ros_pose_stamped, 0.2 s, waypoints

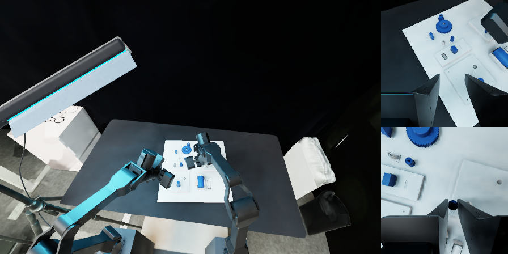R 399 -105 69, 31 11 -94, 34 -94 0, 9. L 303 85 147, 57 -31 -76, -47 -88 0, 34. Camera -44 -67 861, 66 4 -75, 7 -100 1
right_pose: {position: {x: 0.3991, y: -0.1051, z: 0.0694}, orientation: {x: -0.971, y: -0.171, z: -0.167, w: 0.028}}
right_gripper: {position: 0.0090}
left_pose: {position: {x: 0.3031, y: 0.0850, z: 0.1474}, orientation: {x: 0.910, y: -0.229, z: 0.336, w: 0.087}}
left_gripper: {position: 0.0339}

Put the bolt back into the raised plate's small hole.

right_pose: {position: {x: 0.4099, y: -0.1157, z: 0.0703}, orientation: {x: -0.974, y: -0.156, z: -0.160, w: 0.027}}
right_gripper: {position: 0.0000}
left_pose: {position: {x: 0.3002, y: 0.0744, z: 0.1372}, orientation: {x: 0.909, y: -0.242, z: 0.329, w: 0.089}}
